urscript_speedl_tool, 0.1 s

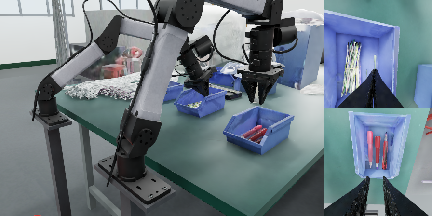R 271 219 699, 7 99 7, 69 0 -73, 28. L 178 290 982, 47 88 6, 68 -32 -66, 3. Camera 357, 0 33 94, 100 0 0

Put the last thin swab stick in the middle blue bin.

speedl(in_tool([0.000, 0.000, 0.000, 0.00, 0.00, 0.00]), a=5) # right
rq_move(177) # right
speedl(in_tool([0.002, -0.002, -0.005, 0.00, 0.00, 0.00]), a=5) # left
rq_move(255) # left
